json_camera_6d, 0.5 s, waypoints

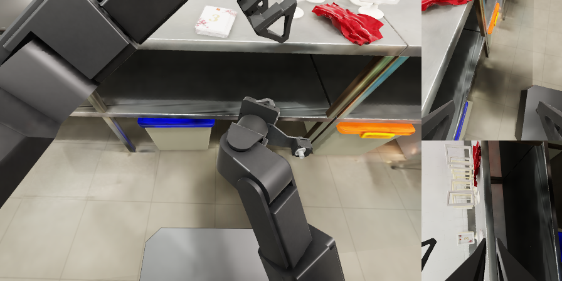R 124 -77 411, 49 -59 64, -9 69 72, 13. L 119 -231 363, 61 26 75, 22 85 -48, 99. Base. Camera 366, 2 -50 -87
{"right": {"position": [0.124, -0.077, 0.411], "rotation": [0.867, 0.407, -0.288, -0.088, 0.693, 0.715], "gripper": 0.013}, "left": {"position": [0.119, -0.231, 0.363], "rotation": [0.757, -0.458, -0.466, 0.223, 0.851, -0.475], "gripper": 0.099}, "base": [0.000, 0.000, 0.000]}

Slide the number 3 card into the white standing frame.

{"right": {"position": [0.124, -0.078, 0.410], "rotation": [0.866, 0.408, -0.288, -0.087, 0.691, 0.717], "gripper": 0.014}, "left": {"position": [0.119, -0.231, 0.363], "rotation": [0.757, -0.459, -0.466, 0.223, 0.851, -0.476], "gripper": 0.099}, "base": [0.020, 0.017, 0.001]}
